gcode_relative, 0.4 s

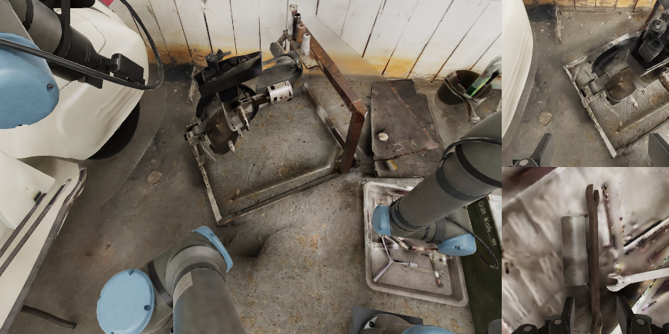R 379 -411 19, -1 0 -100, -53 -85 0, 43. L 372 346 603, 46 -1 -89, 3 -100 2, 88. Camera 33 4 944, 48 14 -87, 17 -98 -7

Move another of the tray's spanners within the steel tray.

T1 G91 G1 X0.0 Y0.0 Z0.0 A0.0 B0.0 C0.0 S4.0
